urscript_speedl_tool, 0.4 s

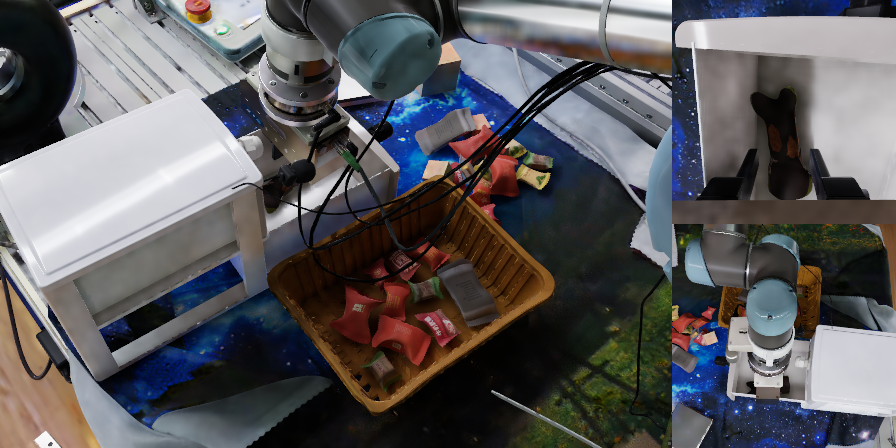R -55 671 614, -9 99 13, 62 16 -77, 43. Camera 724, 1 79 61, 100 -1 0

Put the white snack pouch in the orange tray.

speedl(in_tool([0.001, 0.002, 0.021, 0.00, 0.00, 0.00]), a=5)
rq_move(151)
